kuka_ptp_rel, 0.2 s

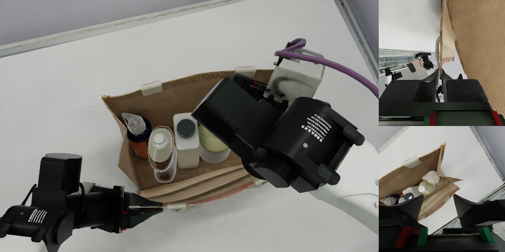R joints 38 99 106 -82 40 67, 325 -160 260, 55 -38 -74, -58 -82 -1, 88. L joints -21 93 57 -33 42 -96, 263 53 135, 0 -72 -69, 92 -27 29, 5. Camera 163 4 818, 33 -8 -94, -25 -97 -1

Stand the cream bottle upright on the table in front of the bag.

R: PTP_REL {A1 -1.46, A2 2.88, A3 0.38, A4 1.82, A5 -1.02, A6 0.48}
L: PTP_REL {A1 0.05, A2 0.08, A3 0.03, A4 -0.03, A5 0.21, A6 0.04}
L: GRIP(0.6)
